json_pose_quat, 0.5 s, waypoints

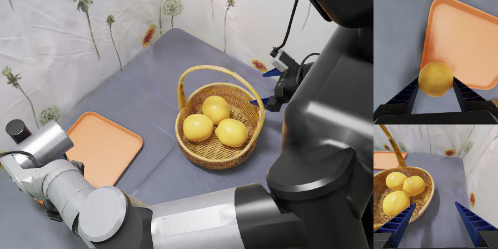R 238 -229 103, 80 10 -59, 13 -99 1, 103. L 475 299 48, 7 -4 -100, 32 -95 6, 77. Camera 42 450 968, 29 -45 -84, -84 -55 0
{"right": {"position": [0.238, -0.229, 0.103], "rotation": [0.024, -0.891, -0.064, -0.450], "gripper": 0.103}, "left": {"position": [0.475, 0.299, 0.048], "rotation": [0.026, 0.986, 0.162, 0.034], "gripper": 0.077}}

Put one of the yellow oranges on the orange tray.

{"left": {"position": [0.475, 0.300, 0.042], "rotation": [0.023, 0.987, 0.157, 0.033], "gripper": 0.058}}
